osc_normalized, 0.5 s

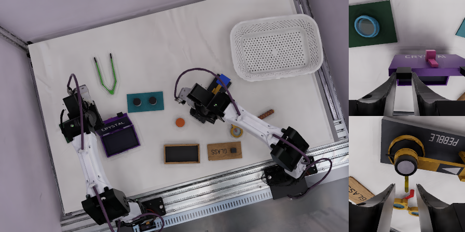R 301 -60 67, 9 12 -99, 78 -62 0, 25. L 370 362 121, 26 3 -97, 10 -100 0, 20. Camera 219 108 1322, 8 -2 -100, -26 -97 0

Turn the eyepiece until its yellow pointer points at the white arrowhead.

[-0.002, -0.001, -0.003, -0.006, -0.001, -0.003, 0.96, 0.000, 0.000, 0.000, 0.000, 0.000, 0.000, 0.62]
